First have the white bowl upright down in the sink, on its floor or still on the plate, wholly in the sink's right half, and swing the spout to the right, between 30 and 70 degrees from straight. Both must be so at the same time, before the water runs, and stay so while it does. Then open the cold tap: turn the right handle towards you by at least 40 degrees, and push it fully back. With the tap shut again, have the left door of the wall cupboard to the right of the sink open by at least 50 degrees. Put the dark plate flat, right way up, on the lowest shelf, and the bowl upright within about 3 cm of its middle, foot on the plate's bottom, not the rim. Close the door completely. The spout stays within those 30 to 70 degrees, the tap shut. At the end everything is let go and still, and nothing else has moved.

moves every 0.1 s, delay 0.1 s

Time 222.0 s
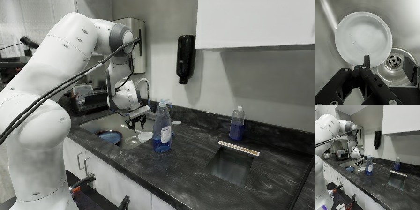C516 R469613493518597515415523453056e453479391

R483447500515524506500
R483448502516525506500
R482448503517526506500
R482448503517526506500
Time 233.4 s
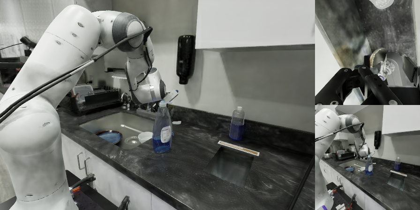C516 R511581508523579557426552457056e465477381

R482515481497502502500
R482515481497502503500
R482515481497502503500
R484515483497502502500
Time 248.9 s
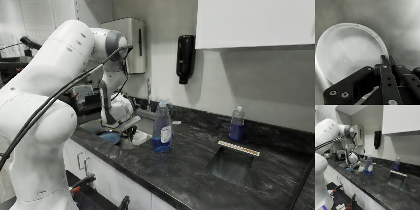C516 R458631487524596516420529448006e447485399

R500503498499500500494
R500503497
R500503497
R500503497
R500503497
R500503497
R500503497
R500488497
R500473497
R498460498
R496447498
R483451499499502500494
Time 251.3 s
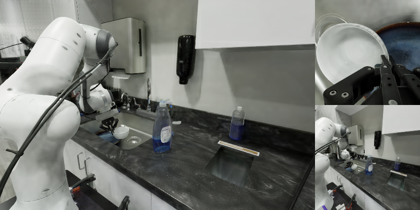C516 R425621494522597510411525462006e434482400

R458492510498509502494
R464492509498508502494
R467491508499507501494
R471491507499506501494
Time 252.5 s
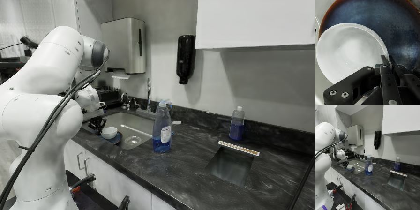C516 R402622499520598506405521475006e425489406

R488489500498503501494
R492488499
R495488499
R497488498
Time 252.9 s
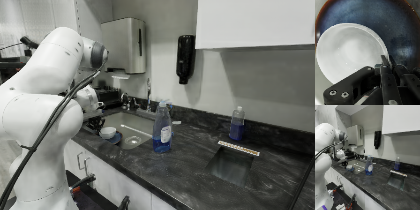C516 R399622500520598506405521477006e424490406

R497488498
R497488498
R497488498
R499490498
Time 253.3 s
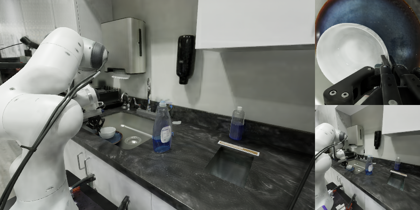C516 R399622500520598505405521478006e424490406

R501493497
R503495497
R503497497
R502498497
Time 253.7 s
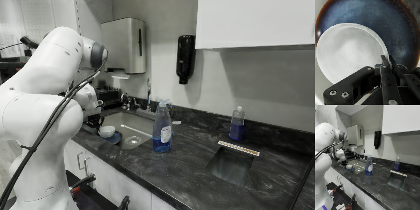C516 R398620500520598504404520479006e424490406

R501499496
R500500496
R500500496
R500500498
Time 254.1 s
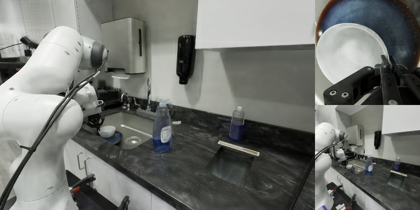C516 R399619500520598504405520478006e424489406

hold
hold
hold
hold
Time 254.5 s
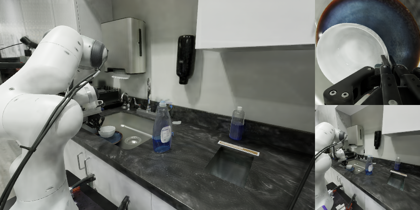C516 R399619499520598503405520478006e424489406

hold
R499508500
R499514499
R499517499
R499520501
R499520504
R500520505
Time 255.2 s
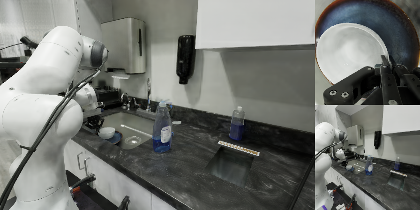C516 R398622497520598502405520477006e424489406

R500519506
R500518507
R500518508503500499494
R500517509503500499494
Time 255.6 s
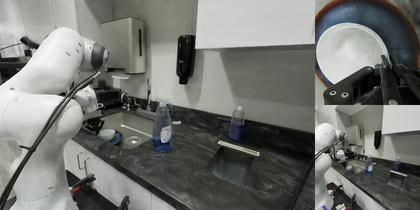C516 R398625496519598502404519477006e424491407

R500515509503500498494
R500512509503500498494
R500510510503500498494
R500509510503501498494
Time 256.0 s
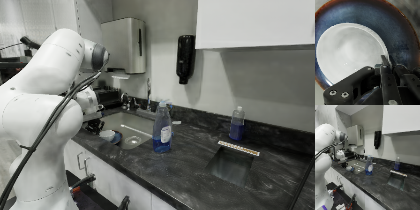C516 R398626496518598502404518477006e424491407

R500509510503501498494
R500509510503501498494
R500508509503501498494
R499507508
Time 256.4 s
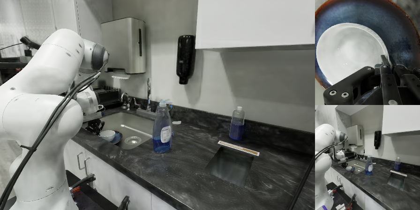C516 R399627497519598503405520477006e424492407

R499506505
R499506503
R500506501
R500506499
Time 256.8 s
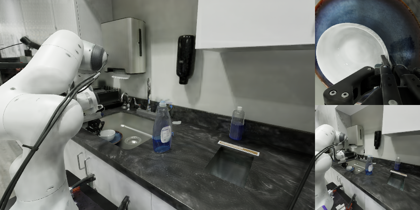C516 R398627499521598505405521478006e423493408

R500506498
R500505498
R500505498
R500505498499500501539
R500505498499500501539
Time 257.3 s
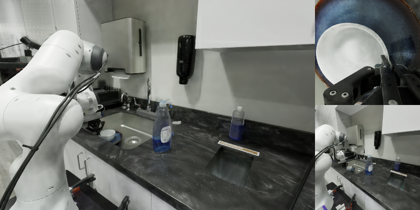C516 R398627499521598505405521478007e423493408

R500505498499500501536
R500501499500500500527
R500496501500500500518
R501493501500500500509
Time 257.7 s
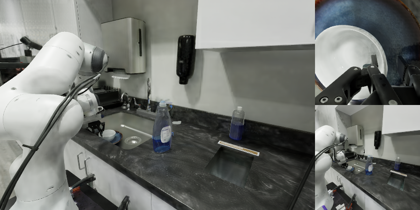C516 R398630498520598504405520478040e423495409

R501493501
R501495498
R501496497
R501496496
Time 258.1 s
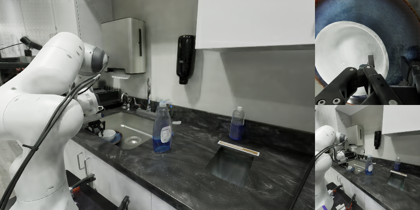C516 R398630499520598505405521478045e423495409

R501496496
R501497496
R501498495
R501499495
R500499495
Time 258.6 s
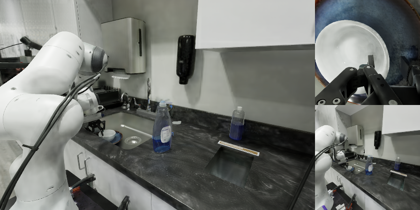C516 R398629500520598505405521478045e423494409

R496484495
R493468495
R491454495
R490446495
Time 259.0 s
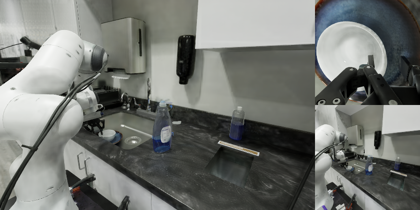C516 R397625499520598504405521478045e423492407

R501444487502501500500
R513445479503502500500
R529446467505503499500
R540445459506505499500
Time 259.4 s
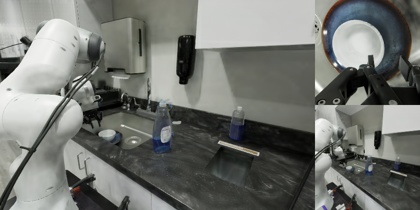C516 R397608497521598506405522479045e424481400

R545444455508506500500
R545443453509506500500
R544442452510506500500
R543441452511506500500
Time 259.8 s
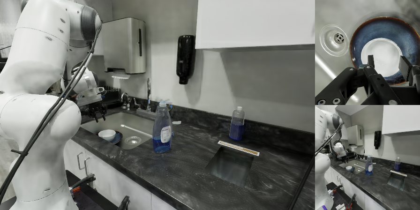C516 R411593486523597509404525486045e426466384

R542440454511505501500
R542439455511505501500
R543439456512505500500
R543438458512505499500
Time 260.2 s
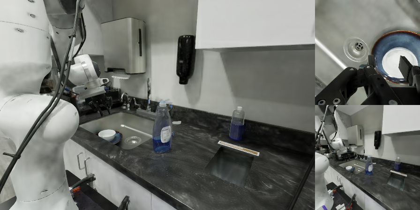C516 R424577473525596515404526494045e424455362

R544438459512505499500
R544437461513504499500
R544437462513504500500
R544437463513504500500
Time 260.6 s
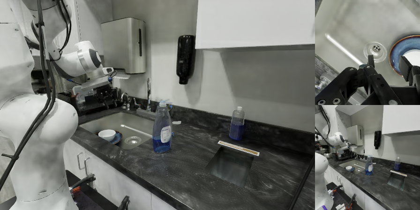C516 R438561460528594520404528503045e417450339

R544438463513504499500
R544439462512504499500
R545440461512505499500
R546440461512505499500
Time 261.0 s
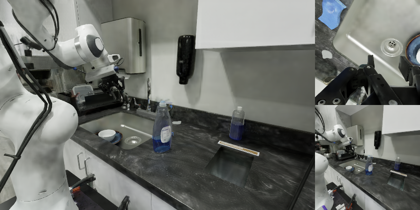C516 R451547449530592527405528510045e412452320

R547441461512505499500
R547442461511505499500
R548443462511505499500
R549443462511505499500
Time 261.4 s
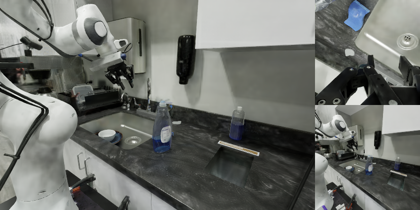C516 R465531437533588533406528519045e408459302

R551444463511505499500
R553445462511505498500
R555446463511505498500
R558445463510505498500
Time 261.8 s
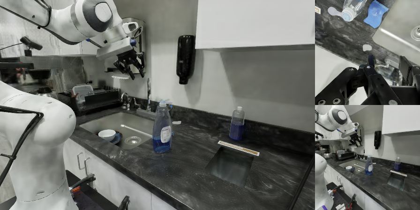C516 R481516423536584541408526529045e403467291

R561444463510506497500
R563443463509506497500
R558449467508506497500
R553455471507505497500
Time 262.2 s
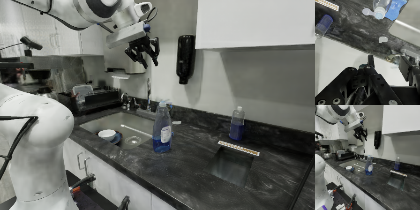C516 R495504413539579546410523536045e400471286

R548460475506505497500
R539468482504504498500
R540469482504504498500
R543468480504504498500
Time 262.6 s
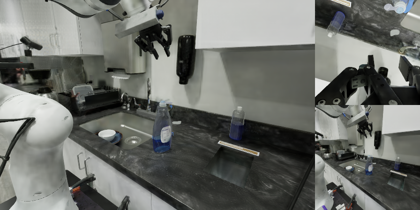C516 R507495404542575550412521543045e400472285

R548466477504504497500
R543470481503504497500
R545471481503504497500
R547471481503505498500
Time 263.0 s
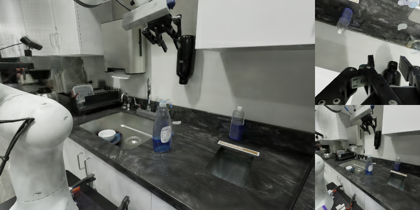C516 R515488398544572553413519546045e401472284

R553468478504506498500
R548472482503505498500
R549471482503505497500
R550471482504505497500
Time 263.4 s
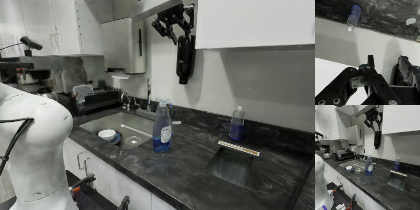C516 R523483391547570554415517550045e403471285

R554469480505505497500
R548472485504504497500
R549471486505504497500
R550469487506504497500
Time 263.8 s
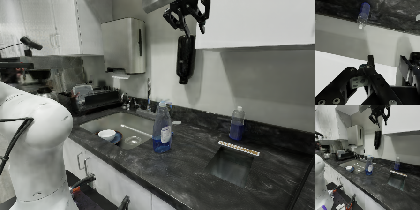C516 R533478384550567555418516555045e405470285

R554467484506505497500
R549470487505504497500
R550470486505504497500
R552469486506505497500
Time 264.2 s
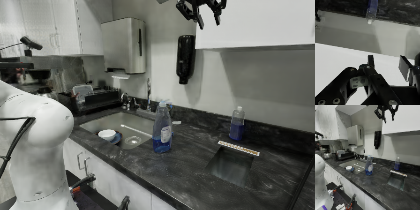C516 R542472378552564556420514558045e409469286

R556467483506505497500
R550471486505505497500
R551470485505505497500
R552469484505505497500
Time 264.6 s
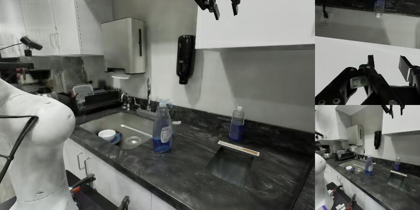C516 R550468373554561558422511562045e413467287

R556467481505505496500
R550470485504505496500
R551469484504505496500
R552468483504506496500
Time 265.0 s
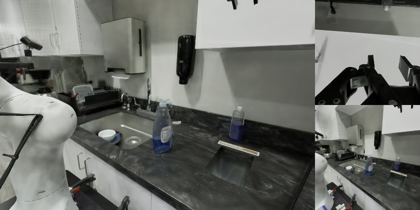C516 R560462367556557559424507565045e419466288

R556466480504506496500
R550469484503506496500
R550468483503506496500
R551467483503506496500
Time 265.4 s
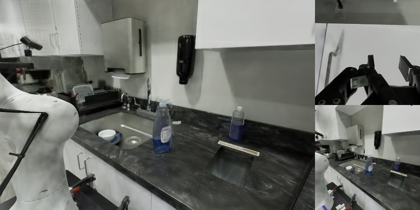C516 R570457361559554561427503568045e425465289

R553465480503507496500
R548468483502506496500
R543469485501506496500
R538470487501505496500
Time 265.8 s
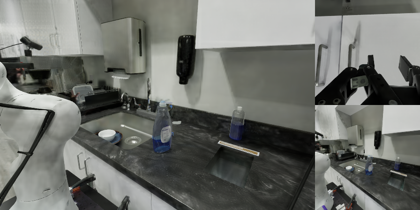C516 R580452355561550561429500571045e432464291

R535472488500505496500
R531473490499505496500
R527475492499504497500
R524476494498504497500
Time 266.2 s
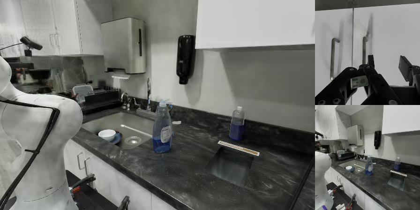C516 R587448351563547561431498573045e437464292

R521478495498503497500
R519478495498503497500
R518479495498503497500
R518479495498503497500
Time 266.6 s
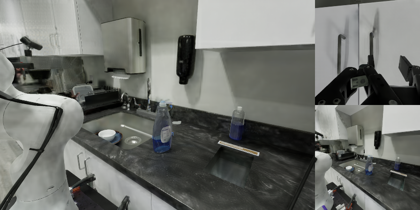C516 R591447349564546561432497574045e440464293

R516480496497503497500
R513481498497503497500
R511481500497503497500
R509482501497503497500
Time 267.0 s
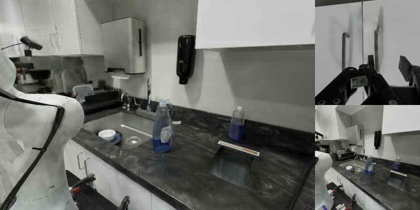C516 R592446348565545561433496574045e441464294

R509483501496503497500
R509483500496503497500
R508484500497502497500
R506488500497502498500
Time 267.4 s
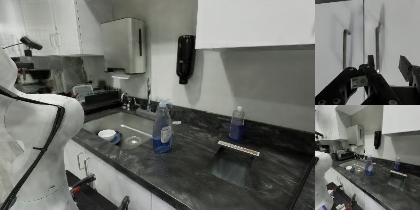C516 R594444348566545560434498575045e442463295

R504493499
R502497498
R500500498
R499502498
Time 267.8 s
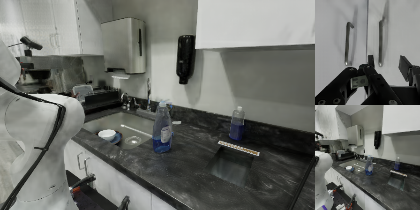C516 R595441349568546557435501576045e443461299

R499502499
R499502500
R498501501
R498501502
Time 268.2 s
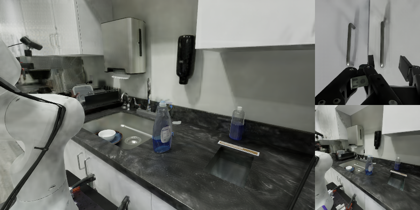C516 R595441348568546557435501576045e443461299

R498501502
R498501502
R498501502
R498501502
R498501502
R499500502
hold
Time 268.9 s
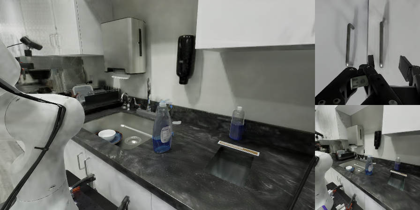C516 R595441348567546558435500576045e443462298

hold
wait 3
R511507508
R521514516
R523514516
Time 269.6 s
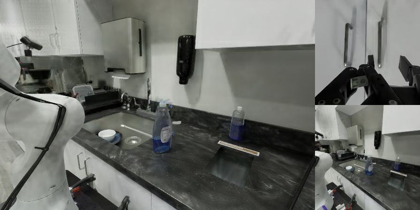C516 R595442349566546559434500575045e444462298

R529515517
R531513516
R531511514499503498500
R530508513499503498500
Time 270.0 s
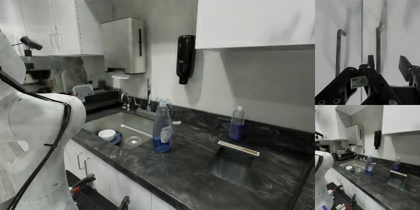C516 R601449356565546561432498574045e449463300

R522501506499503498500
R515495500498503498500
R510490494498504497460
R508489492498504497460
